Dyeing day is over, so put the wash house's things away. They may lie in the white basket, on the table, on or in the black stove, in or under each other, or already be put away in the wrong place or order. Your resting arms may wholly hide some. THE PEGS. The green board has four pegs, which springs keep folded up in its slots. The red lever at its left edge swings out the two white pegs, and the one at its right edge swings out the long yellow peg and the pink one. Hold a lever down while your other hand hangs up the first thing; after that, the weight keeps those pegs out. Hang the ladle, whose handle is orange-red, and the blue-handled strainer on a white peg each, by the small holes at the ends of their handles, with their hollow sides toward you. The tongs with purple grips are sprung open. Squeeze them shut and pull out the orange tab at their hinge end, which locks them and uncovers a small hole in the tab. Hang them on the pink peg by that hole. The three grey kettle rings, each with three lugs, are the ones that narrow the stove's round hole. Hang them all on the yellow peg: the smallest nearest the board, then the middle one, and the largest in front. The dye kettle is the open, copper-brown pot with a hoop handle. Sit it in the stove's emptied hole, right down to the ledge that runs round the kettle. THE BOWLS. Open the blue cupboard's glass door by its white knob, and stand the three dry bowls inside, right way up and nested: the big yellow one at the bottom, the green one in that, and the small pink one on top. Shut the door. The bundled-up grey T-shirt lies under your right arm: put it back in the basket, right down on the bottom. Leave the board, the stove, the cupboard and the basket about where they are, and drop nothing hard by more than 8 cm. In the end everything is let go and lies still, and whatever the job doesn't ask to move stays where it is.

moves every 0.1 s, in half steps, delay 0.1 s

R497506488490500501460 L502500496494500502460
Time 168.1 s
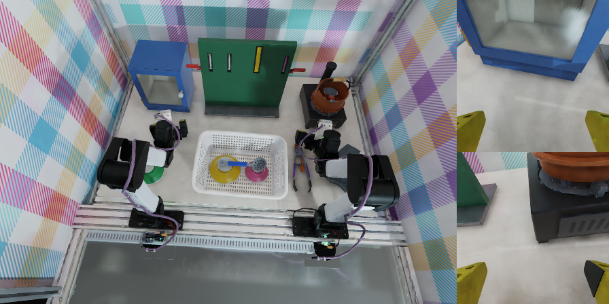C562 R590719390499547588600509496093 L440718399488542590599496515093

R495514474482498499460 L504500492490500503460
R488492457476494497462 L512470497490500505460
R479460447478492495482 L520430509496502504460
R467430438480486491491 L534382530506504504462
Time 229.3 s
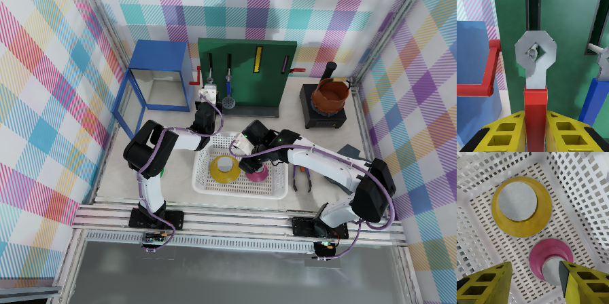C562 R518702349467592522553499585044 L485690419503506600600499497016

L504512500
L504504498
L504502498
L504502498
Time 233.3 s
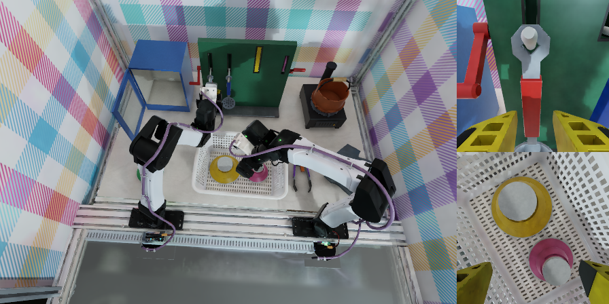C562 R518702349466591523553499585083 L486696422506509599600500494033

R419528518502504506500 L491474410502520498500
R393546525 L481456409504534498500
R395554531502502504500 L447442409504550496500
R412552535504502506500 L417440412504558496500
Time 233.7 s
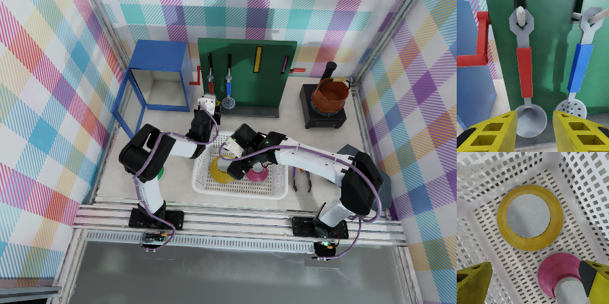C562 R506710349467592521552500585083 L483694408520511597598501480033

R440544531506504506500 L410450430504544498500
R453538528506504506500 L431468445502532500500
R463534524504504504500 L476496463496520502500
R469536520 L493516474492512502500
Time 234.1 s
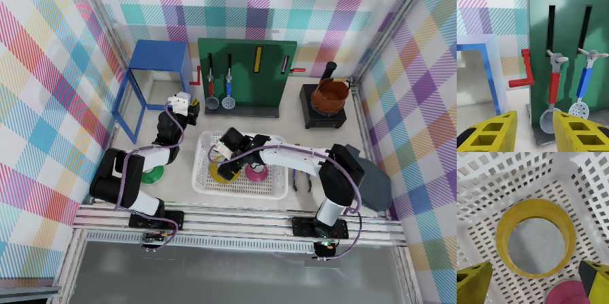C562 R501716352465591522552500585083 L467683402533504594595500467033

R479534515 L497520480492504502500
R485530511500502498500 L493518482494502502500
R488522509 L491516484
R490522507 L491514484
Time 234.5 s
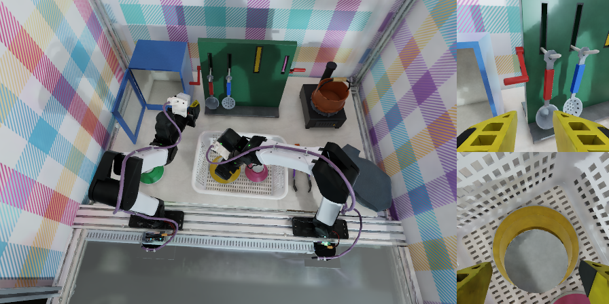C562 R499719353465591522552500585083 L468684401535505593594500465033

R490518507 L489512485
R490516507 L489512485
R490516507 L491508488
R490516507 L496502492
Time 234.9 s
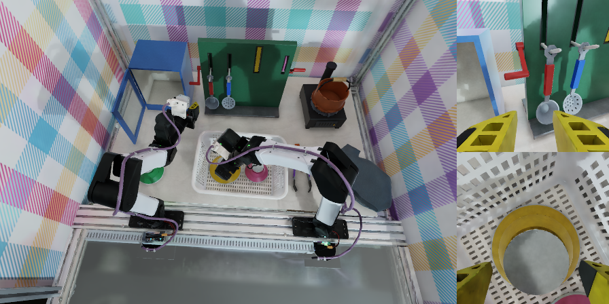C562 R499720353465591522552500585083 L467686400535507593594500465033

R492512506
R492502506
R490492505
R492492504
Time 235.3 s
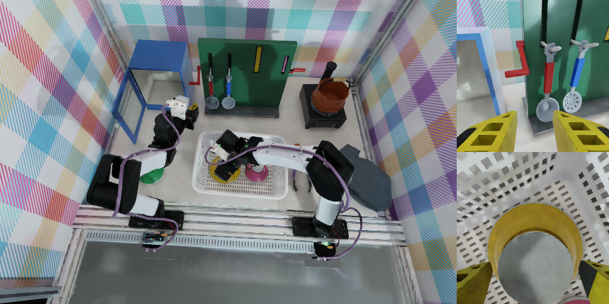C562 R498722354467592522553499585083 L467686399535508593594500465033

R496496500
R502502500
R504504498
R504504498
R502502498
R502502498
hold
R502502500
R502502498
hold
R502502498
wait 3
R502502500
R502502500500500498460 L498518492492504506495
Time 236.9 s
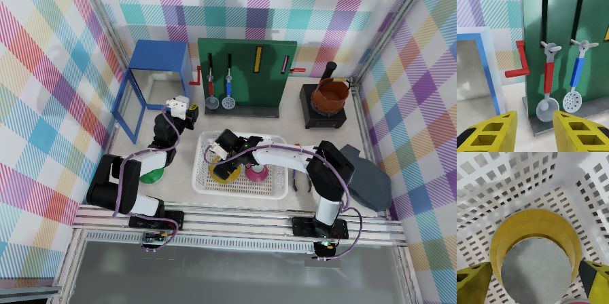C562 R498721354466591522553499585083 L467686399535508593594500465033

R502502500500500498460 L495538482483508515495
R502502500500500500460 L484562457471516525500
R502500500500500500460 L477582435460524534500
R502502498500500500460 L473586411452534534500
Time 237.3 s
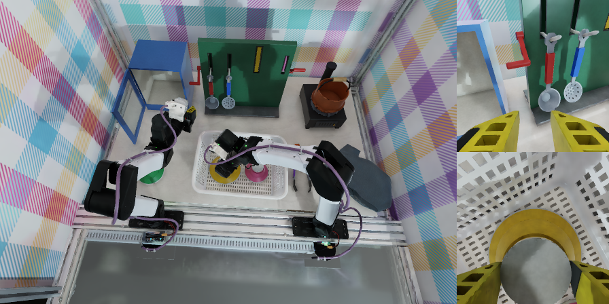C562 R498721354466591522553499585062 L464689396537515592593504462029

R504502498500500500460 L479586395445542531500
R506500496498500498490 L494578378441550519500
R510498493498500496490 L507566369434556509500
R512480491496500494490 L523528367436558493500
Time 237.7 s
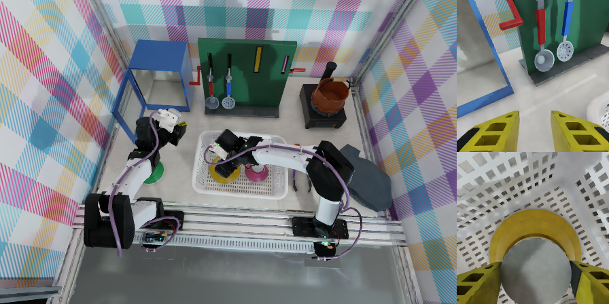C562 R498721354466591522553499585062 L456696382545539580585508448029

R514462491496502494490 L533488366439558479500
R512428493498504500490 L543454366446554465500
R504396498501508512490 L547436361448548457500
R500364504508512530490 L550414373453540448500
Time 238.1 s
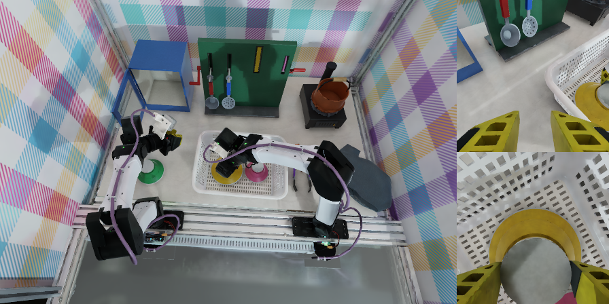C562 R499719353470593520554499584062 L456693366563552558572489431029

R500338508514518543490 L548394387457534442500
R501326510517522557490 L542382428463526442500
R503332510517524565490 L536378462465522442500
R499346518516526573490 L526396503467518450500
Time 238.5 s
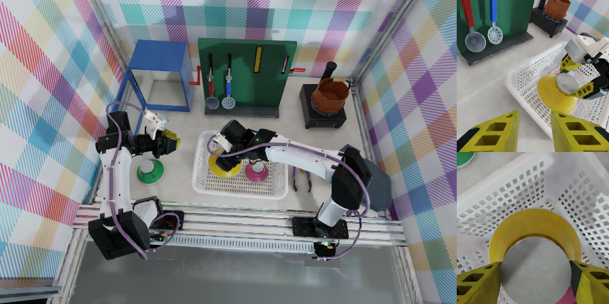C562 R500697353455584530561505579062 L460674355581543541556465425029

R491352526514526581490 L518414531468516458500
R474344539519524593490 L512440533474512469500
R462328548523522603490 L511458527481510477500
R453330554526518609490 L512472507485506483500
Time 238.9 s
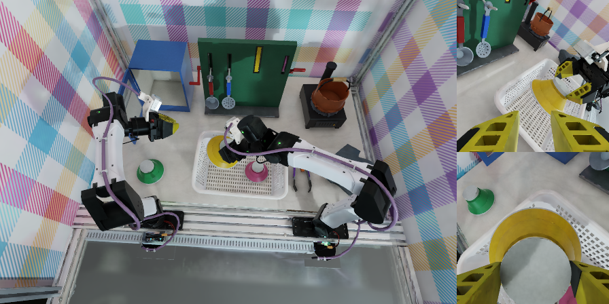C562 R501686356440569540568519570062 L459666362587536534548453426029

R451330559526516611490 L514480499487506487500
R451346559528510609490 L514486493487506487500
R453354556529506607490 L514486493487506487500
R455378554531500603490 L514486495487506487500
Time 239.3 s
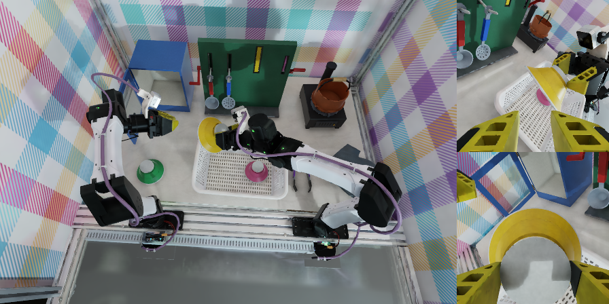C562 R495675365423538552564542564062 L459665363587535533547452426029

R460404550531496597490 L514486495487504489500
R476426537533494588490 L512488495490504491500
R487430525534492584490 L510492493492502492500
R499442512529492565490 L504496496494500494500
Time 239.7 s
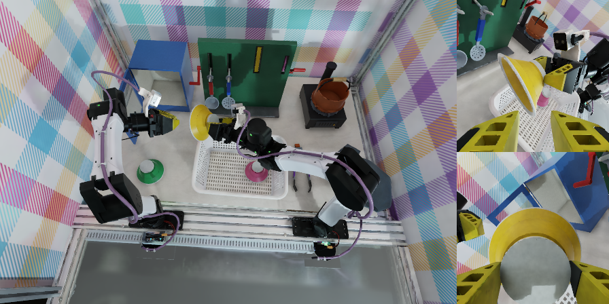C562 R487678374418510556550559563062 L460663363589533530544448427029

R504454504524494547490
R512442495522494533490
R513434489521494527490
R513434489521496523490
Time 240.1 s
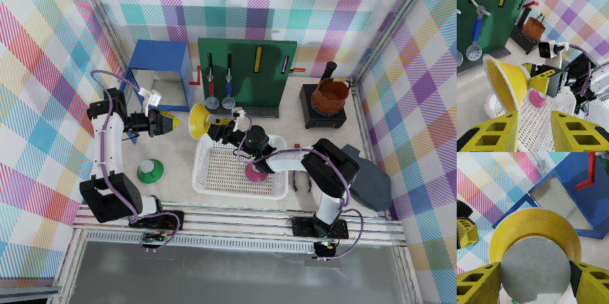C562 R486681377417496556541564565062 L461662363590532530543446428029

R513440489519496519490
R514448491517496517490
R514452491515496515490
R512454491515496515490
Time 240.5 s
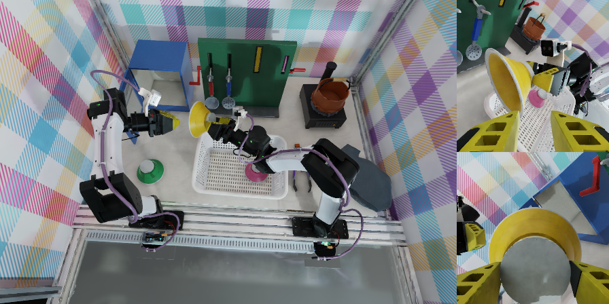C562 R486679376417493555539563567062 L461662363590532530543445428029

R508458492513498513490
R506462494511498511490
R504470494508498508490
R504480496504500504490
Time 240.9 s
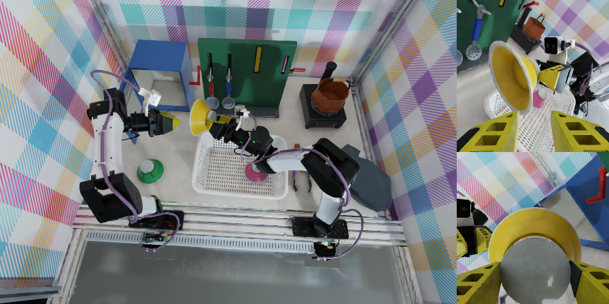C562 R487676376417487554535562570062 L461662363590532530543445428029

R502488498
R502492500
R502492500
R502492500
R502494500
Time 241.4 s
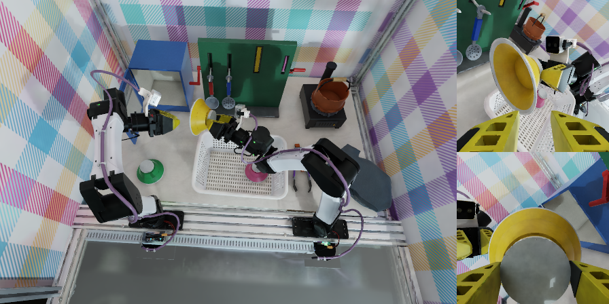C562 R487675376417485553534562571062 L461662363590532530543445428029

R502496500
hold
R500504502
R500506502
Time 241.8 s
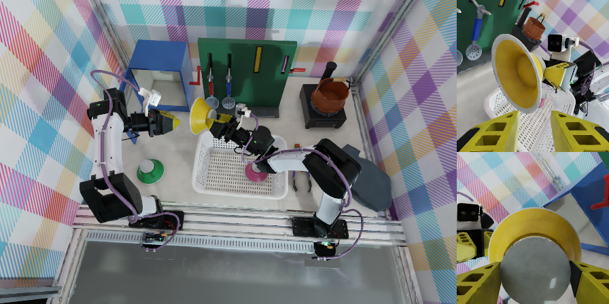C562 R487673375417484553534562571062 L461663363590532530543445428029

R498506500
R498506500
R498506500
R498506500
R500504502
R500504500
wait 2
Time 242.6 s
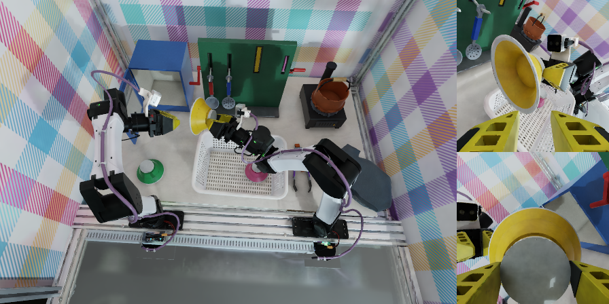C562 R487674375417485553534562571062 L461663363590532529543445428029

hold
L507502512500498500500
L513504521502494500500
L531506524502494500500
L543502522506494500500
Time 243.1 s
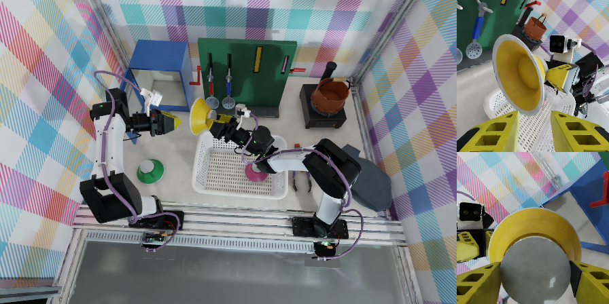C562 R487674375417485553534562571062 L462664364590531530543443430029

L545500520508496502500
L539500520508496502500
L527500517506498504500
L519502511504498504500
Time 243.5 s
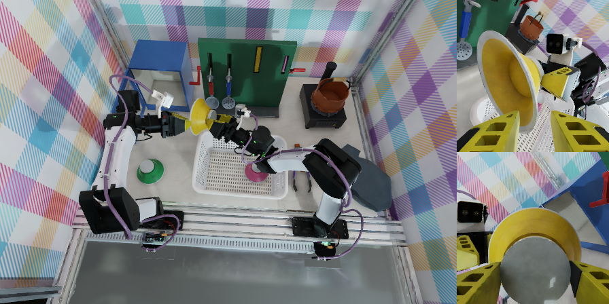C562 R487674375417485553534562571062 L470667364591530528541442430029

L508498510506498504500
L504498506506498504500
L500494506508498504500
L500494504508498506500
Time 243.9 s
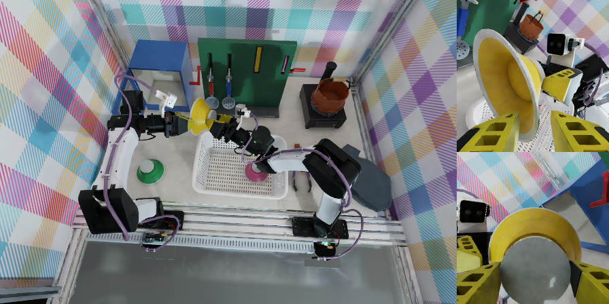C562 R487674375417485553534562571062 L471667365591530528541441430029

L502494504508498506500
L500494504508498506500
L500494504506498504500
L500496504
